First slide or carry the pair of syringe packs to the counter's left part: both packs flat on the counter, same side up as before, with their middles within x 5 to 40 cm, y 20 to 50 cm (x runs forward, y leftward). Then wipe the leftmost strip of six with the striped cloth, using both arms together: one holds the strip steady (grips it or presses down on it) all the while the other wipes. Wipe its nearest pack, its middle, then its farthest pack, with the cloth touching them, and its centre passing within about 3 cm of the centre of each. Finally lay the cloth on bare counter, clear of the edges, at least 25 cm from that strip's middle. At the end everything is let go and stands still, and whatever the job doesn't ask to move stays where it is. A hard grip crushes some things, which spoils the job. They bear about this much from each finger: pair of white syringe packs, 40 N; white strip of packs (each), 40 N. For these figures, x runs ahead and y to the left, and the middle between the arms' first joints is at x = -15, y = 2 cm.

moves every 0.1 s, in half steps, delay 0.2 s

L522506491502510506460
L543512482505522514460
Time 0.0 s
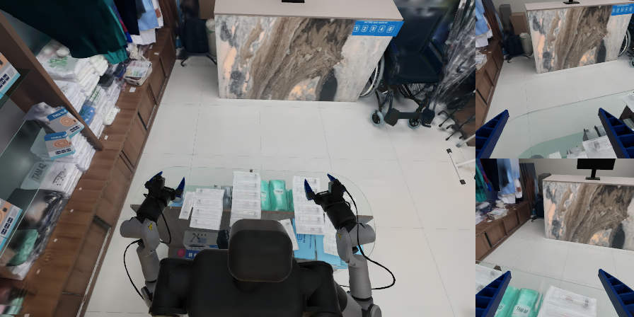C558 R589747382477524594597499524102e609758256 L431753387527527593596500472102e428776274

L557518477505528518460e476490463
L563520475507530520475e472486463
L539516482503520512488
L539514482503520510500
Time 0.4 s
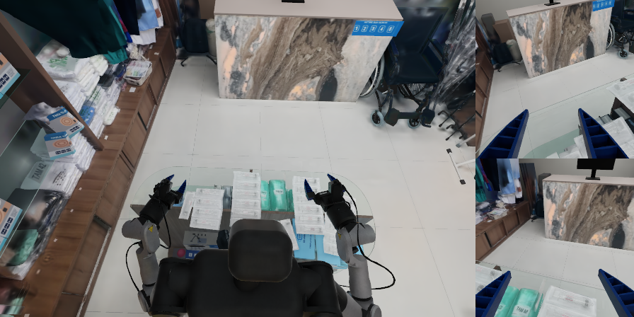C558 R589747382477524594597499524102e609758256 L442756383540526588588514455047e425775270

L555516477507528518500
L539516482503518512500
L539516482503518512500
L557518477505528518500
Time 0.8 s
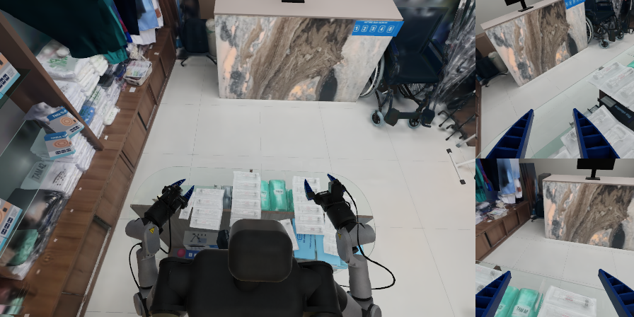C558 R589747382477524594597499524102e609758256 L450759379551528582579523443044e423774268

L541512484503520510500
L539512484503520512500
L555518477507528518500
L541512482505520512500
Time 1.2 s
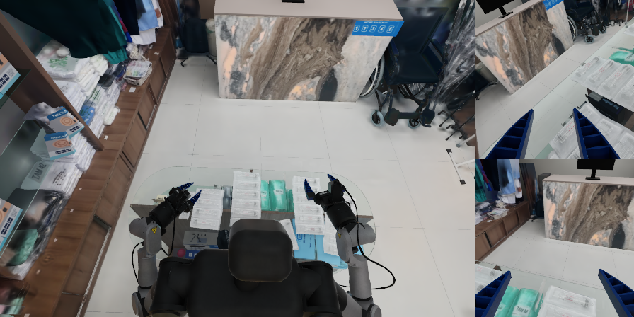C558 R589747382477524594597499524102e609758256 L459761375560531574566532433044e421773268

L541512482503518512500
L557516477505528518500
L543512484505520512500
L541512484505520512500
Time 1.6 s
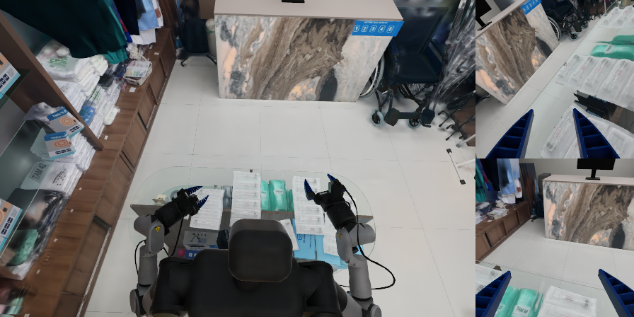C558 R589747382477524594597499524102e609758256 L470765371568536564549542424044e419772269

L555516477507528518500e473486522
L541510484505520512500e473484516
L541512482505520512500
L555516475505528518500
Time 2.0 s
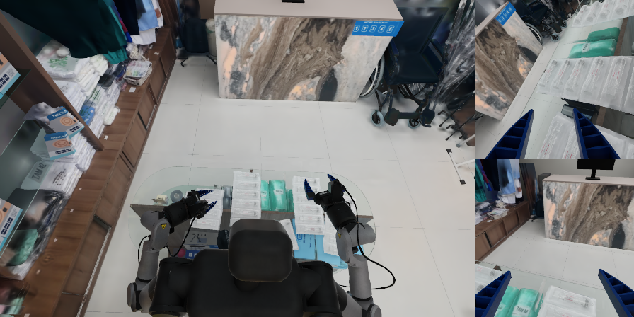C558 R589747382477524594597499524102e609758256 L478767367574540554534548419044e416771273

L541512484503520514500
L541510486505520514500
L555518477507528518500e480482541
L539512484505520512500e478480529
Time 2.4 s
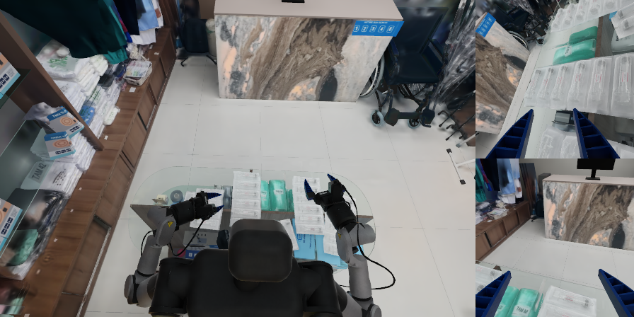C558 R589747382477524594597499524102e609758256 L487770363577546544515553417044e413769279

L537512484505520512500
L553516477507528518500
L541512484505520514500
L541512484505520514500e491478547
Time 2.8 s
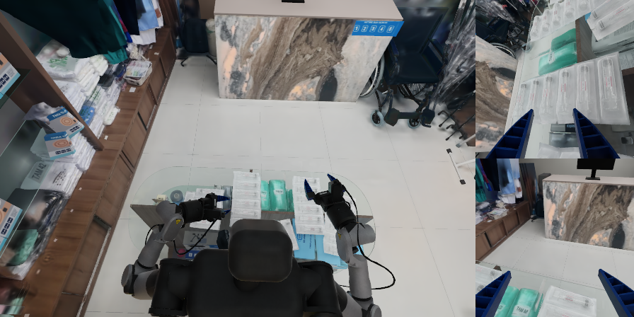C558 R589747382477524594597499524102e609758256 L498773358579553531494557418044e411766287

L553518477507528518500e494470564
L539510484505520512500
L539512486505520514500
L551520479507528520500
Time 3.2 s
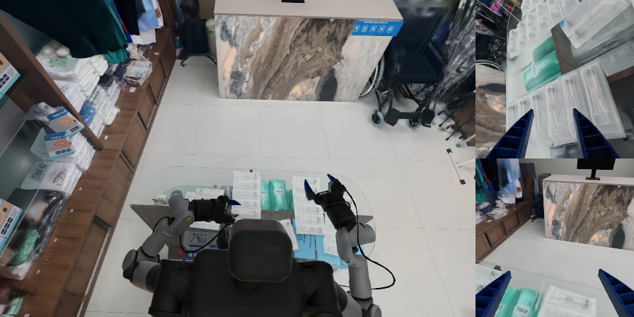C558 R589747382477524594597499524102e609758256 L506775355578559522477559422044e412762298

L541508484507520512500e505472554
L541508484505520512500e505466556
L553518477507528518500
L541510482505522512500
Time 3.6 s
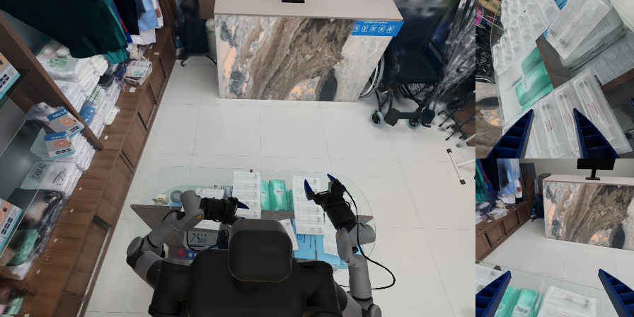C558 R589747382477524594597499524102e609758256 L515778351573567513459558429044e415759308

L541510484505520514500e527470555
L553518479507528518500e542458570
L539510484507522512500
L541510484505520512500
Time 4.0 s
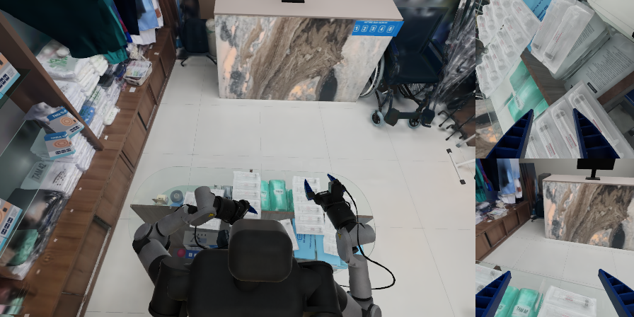C558 R589747382477524594597499524102e609758256 L525782347567574502441555441044e422754319

L553518477505528518500
L541510482505520512500e541456548
L541510484505520514500e541446548
L547516483509526520500
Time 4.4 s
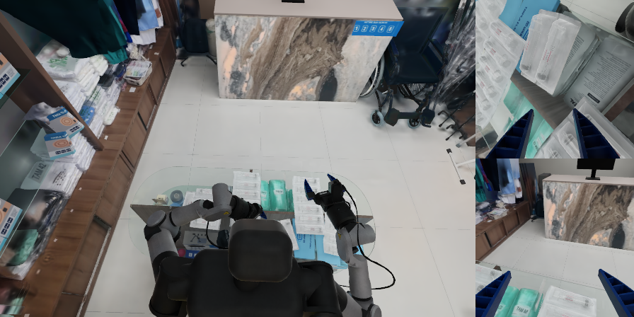C558 R589747382477524594597499524102e609758256 L534784343560580495428551452044e433748329

L539508484507520512500
L533510486505518510500
L533514486503518512500e552454527
L535508482503518512500e552446527
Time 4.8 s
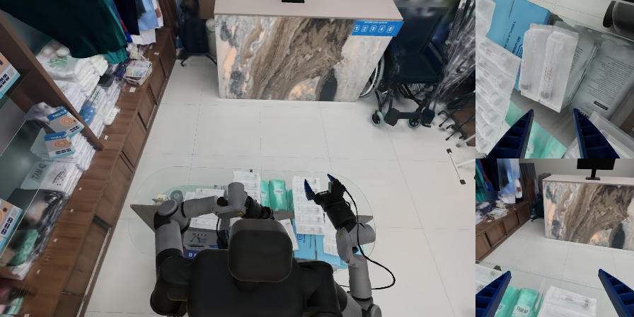C558 R589747382477524594597499524102e609758256 L541787340551586491417545466044e443741336

L526506493507514510500
L524506493504512508500
L518506493502508506500
L514504493500506506500e523468511
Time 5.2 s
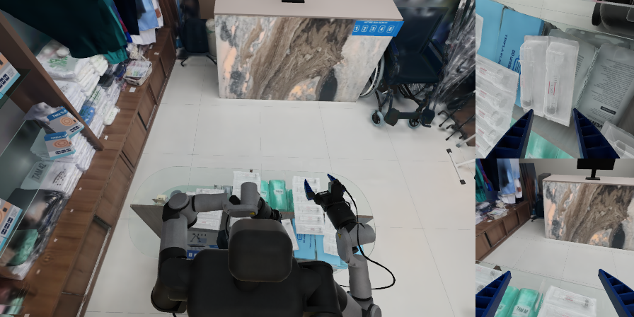C558 R589747382477524594597499524102e609758256 L547788337544589487411540476044e452734340

L510504495500506506500e519462511
L510504501504506504500
L512504497502506504500
L514502493502506504500
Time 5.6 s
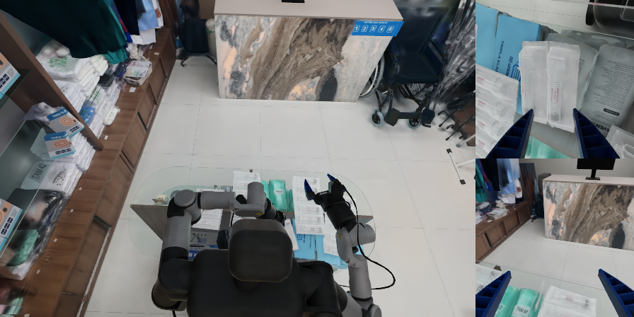C558 R589747382477524594597499524102e609758256 L550789336540591486409537480044e457730341

L508502496e512476505
Le504480504
L498500506
hold
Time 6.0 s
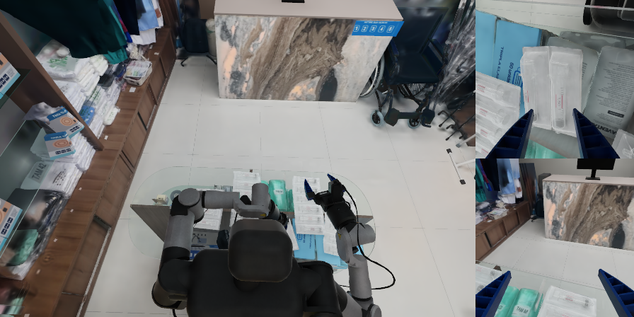C558 R589747382477524594597499524102e609758256 L551790335538591486408536484044e459728341

hold
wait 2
L508518494502502506500
L513532489505504512500
L509526487503502510500
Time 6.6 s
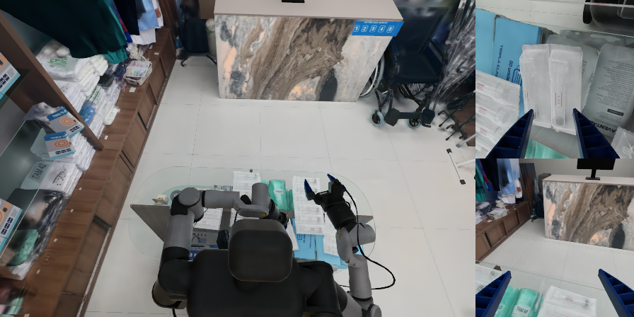C558 R589747382477524594597499524102e609758256 L552791335537592487408534484044e461727341

L504522496
L502526500e506492500
L502526498e504492502
L498520500
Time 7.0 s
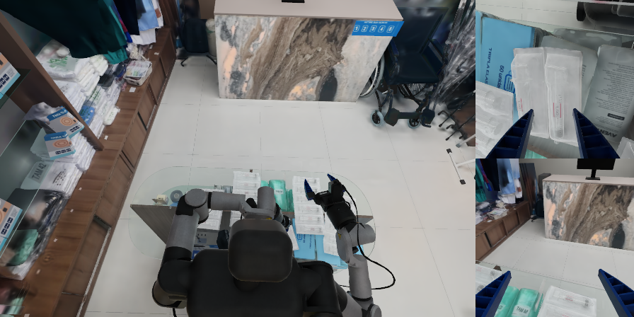C558 R589747382477524594597499524102e609758256 L554796333533594487406531485044e465727340

L500516500
L502510500
L502510498
L502512498
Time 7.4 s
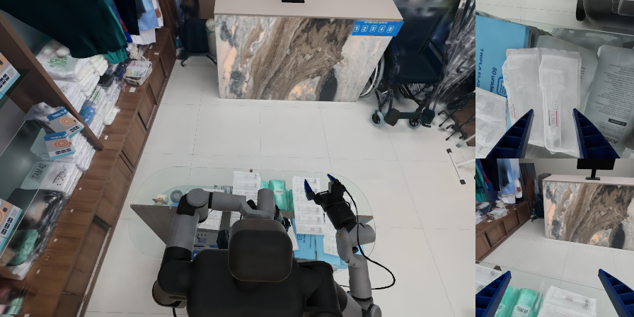C558 R589747382477524594597499524102e609758256 L553799334532594487406530485044e465727340

L500516498
L500514500
L500510500500502500492
L502504498500502500492e504494500
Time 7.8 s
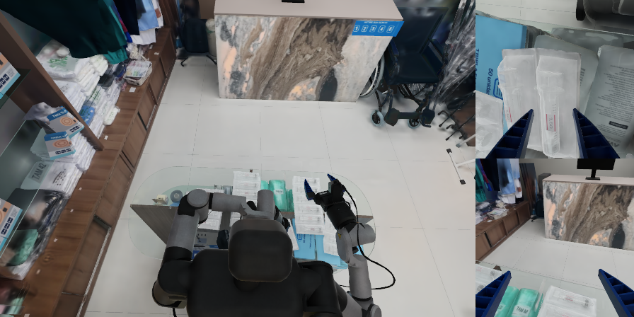C558 R589747382477524594597499524102e609758256 L553802334532594487406530485044e465728340

L502502498500500500484e504492502
L500500500500500500484
L500500500500500500484
L502500500500500500484
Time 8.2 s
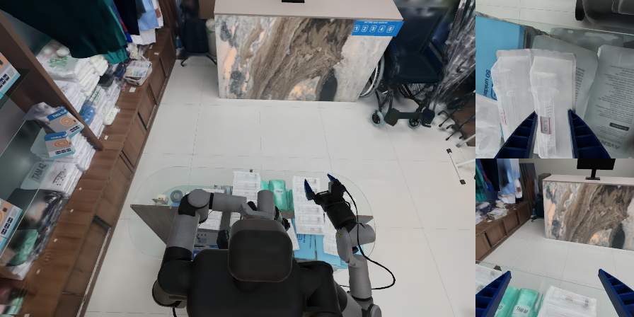C558 R589747382477524594597499524102e609758256 L553802333532594487406530485028e466727340

L502500500500500500492
L500500500500500500492
L500500500500500500492
hold
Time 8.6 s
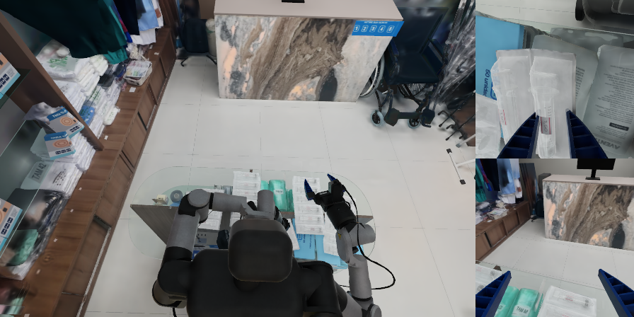C558 R589747382477524594597499524102e609758256 L553802333532594487406530485028e466727340

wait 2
L500474500
L500448500
L488424501
L474416501
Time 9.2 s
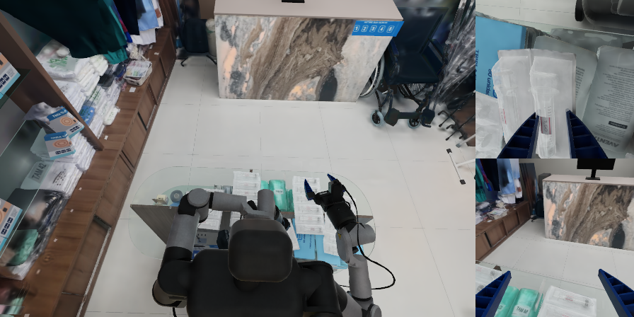C558 R589747382477524594597499524102e609758256 L553797333532594487406530485028e464725341

L452444505502496500490
L436476504502492500490
L426494502500492502490
L426498502500492500490
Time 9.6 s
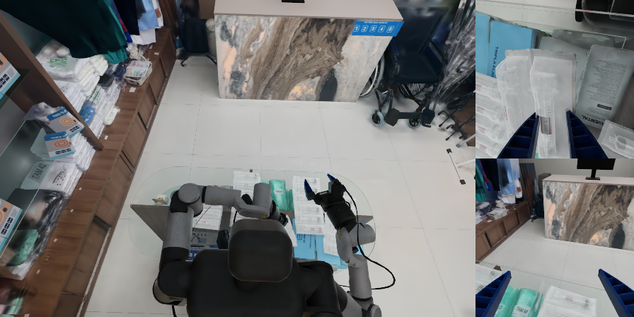C558 R589747382477524594597499524102e609758256 L545786334533594488406530482028e456718343

L426500500500492500490
L428502500500492500490
L452502501
L450502501500496500490
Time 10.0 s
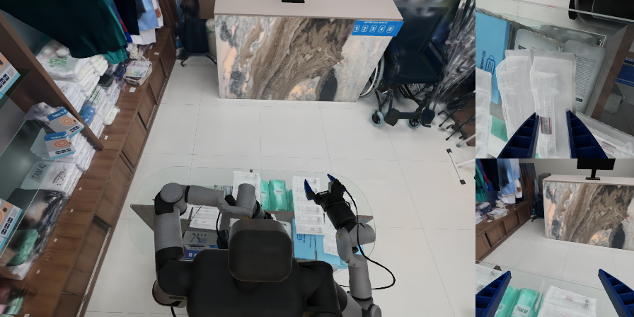C558 R589747382477524594597499524102e609758256 L529786334533594490407530477028e442717342

L438500501500494500490
L426502502500492500490
L452500501
L450502501500494500490
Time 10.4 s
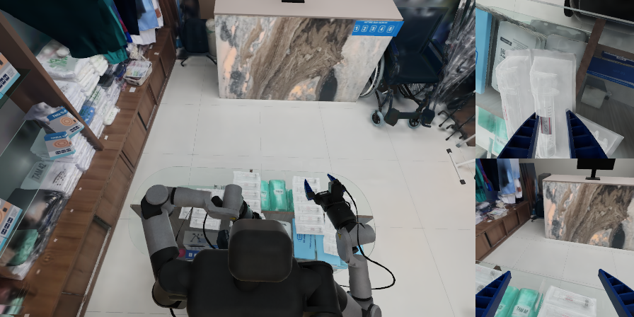C558 R589747382477524594597499524102e609758256 L517786334533594492408530473028e430716339

L438500499500494500490
L424502500500492500490
L450502499
L450502499498494500490
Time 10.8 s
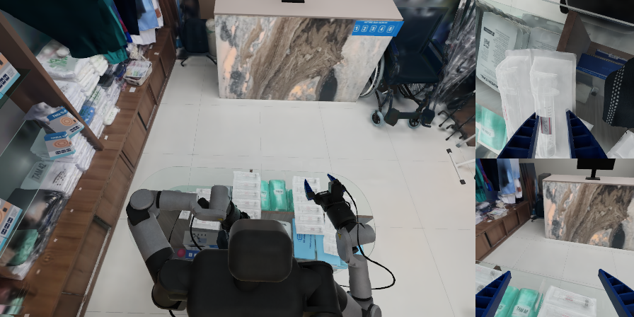C558 R589747382477524594597499524102e609758256 L505786335534594494410530470028e418715334

L438500499498494500490
L426502500500492500490
L450502499
L450502499498494500490
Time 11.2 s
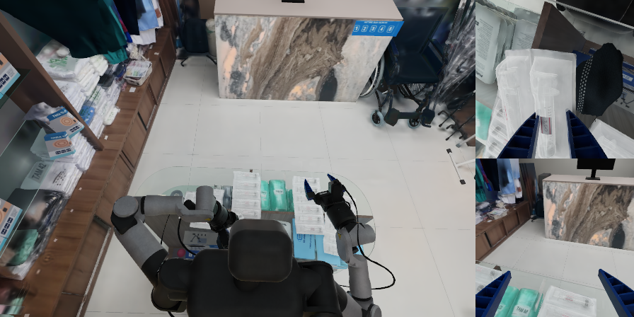C558 R589747382477524594597499524102e609758256 L493786335534594495411530466028e407712326

L438500499500494500490
L426502500500492500490
L450502499498494500490e465492454
L448502499498492500490e469490454
